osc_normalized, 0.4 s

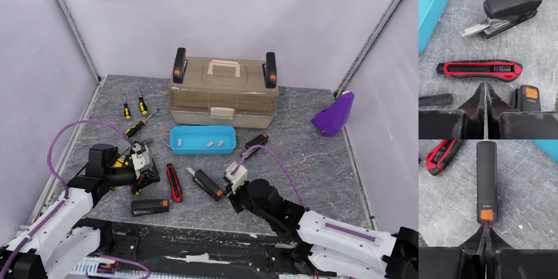R 176 -60 95, 55 70 -46, 79 -62 0, 0. L 201 167 106, 37 -83 -42, -91 -41 1, 0. Camera -127 -19 854, 55 3 -83, 7 -100 1

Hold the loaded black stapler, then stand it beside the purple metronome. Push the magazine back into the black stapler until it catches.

[-0.002, 0.001, 0.002, 0.000, 0.000, 0.000, 1.00, 0.000, 0.000, 0.000, 0.000, 0.000, 0.000, 1.00]
